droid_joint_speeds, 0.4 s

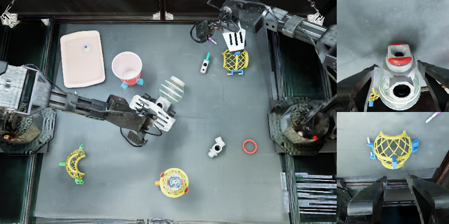R joints -43 7 13 -11 80 -41, 258 -250 125, 2 -26 -97, 100 5 1, 28. L joints -4 24 16 42 42 90, 68 -1 29, 42 -28 -86, 55 83 0, 59. Camera -207 -15 934, 27 -1 -96, 0 -100 1

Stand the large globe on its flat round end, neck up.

[0.00, 0.00, 0.00, 0.00, 0.00, 0.00, 0.54, 0.00, -0.01, 0.03, 0.03, -0.03, -0.02, 0.68]
